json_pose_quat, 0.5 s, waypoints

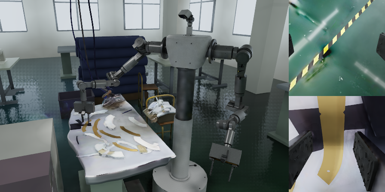R 408 -731 30, 0 0 -100, 42 -91 0, 44. L 538 419 25, 71 -1 -70, 0 -100 1, 94. Base. Head -50 50. Camera 1618 550 877, -81 -47 -34, -50 87 0
{"right": {"position": [0.408, -0.731, 0.030], "rotation": [0.000, 0.977, 0.215, 0.000], "gripper": 0.044}, "left": {"position": [0.538, 0.419, 0.025], "rotation": [0.003, 0.923, 0.000, 0.384], "gripper": 0.094}, "base": [0.000, 0.000, 0.000], "head": [-0.870, 0.872]}

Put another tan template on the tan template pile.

{"right": {"position": [0.413, -0.728, 0.018], "rotation": [0.000, 0.973, 0.230, -0.001]}, "left": {"rotation": [0.004, 0.923, -0.001, 0.384]}}
